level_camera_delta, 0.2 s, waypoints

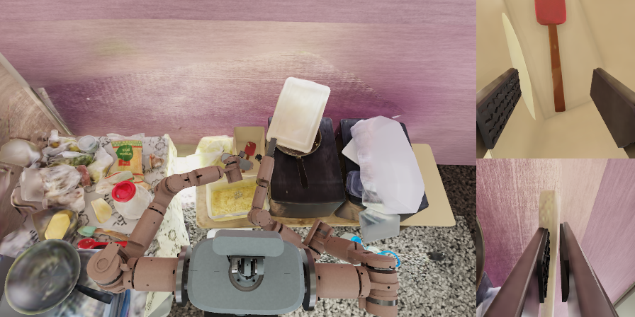R 150 1035 642, 26 -24 93, -10 -97 -22, 7. L 21 1370 717, 17 88 43, 93 -1 -36, 59. Camera 1506, 0 88 48, 100 0 0

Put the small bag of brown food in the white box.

R502499501500500500493 L499491500500500500501
